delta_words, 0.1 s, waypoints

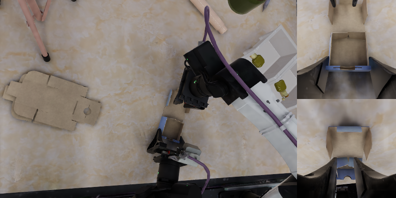R 262 652 33, -1 100 0, 95 1 -31, 31. L 233 682 -73, 28 35 89, 95 1 -31, 70. Camera 703, 24 97 6, 97 -24 0

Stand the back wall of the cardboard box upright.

R right 15 up 5 away 30 tipnear 7 tipleft 1 open 20 L right 0 cw 1 close 7
